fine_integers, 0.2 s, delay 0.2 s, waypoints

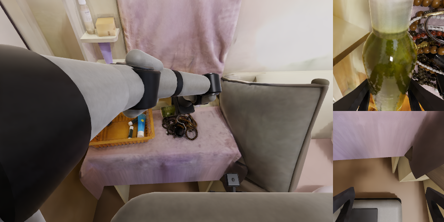R 283 -163 -112, 67 -1 -74, -1 -100 0, 89. L 570 23 70, 34 35 -87, -87 -24 -43, 45. Base. Camera 65 62 580, 70 0 -72, 0 -100 0
28288,-16256,-11210,29272,-172,11298,8936,56968,2305,6966,-21461,15299,-986,4522,0,0,0

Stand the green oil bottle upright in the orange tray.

28255,-16257,-11240,29260,-170,11356,8934,57116,3061,7269,-21359,15139,-891,14,-36,12,0
